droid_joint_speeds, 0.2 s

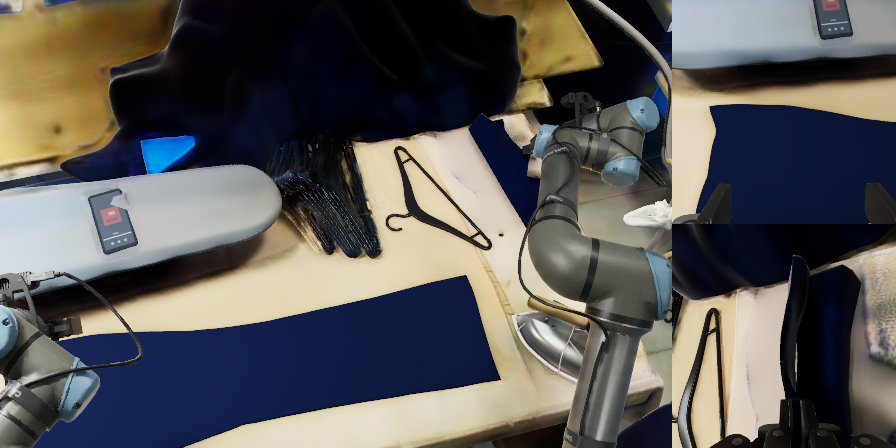R joints -119 -145 -52 -66 132 -26, 762 -697 115, 43 53 -73, 11 -84 -54, 9. L joints -46 -55 -110 -86 73 42, 373 386 419, 46 -1 -89, -1 -100 1, 87. Camera -350 61 1683, 54 -14 -83, -24 -97 0

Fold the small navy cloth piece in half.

[-0.11, -0.30, 0.44, -0.44, 0.28, -0.13, 1.00, 0.00, 0.00, 0.00, 0.00, 0.00, 0.00, 0.00]
